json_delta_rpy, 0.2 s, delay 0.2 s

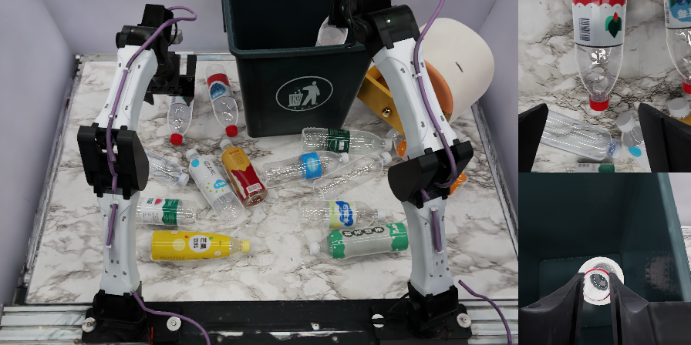R 576 -144 339, 91 5 -41, 2 -100 -7, 25. L 508 246 134, 38 -2 -93, -4 -100 0, 87. Camera -168 36 974, 48 0 -87, -1 -100 0

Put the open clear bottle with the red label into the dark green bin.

{"right": {"position": {"x": 5.8, "y": -1.3, "z": -16.1}, "rotation": {"roll": 0.6, "pitch": 1.5, "yaw": 0.7}, "grip": 0.10}, "left": {"position": {"x": 1.9, "y": -0.1, "z": -3.1}}}
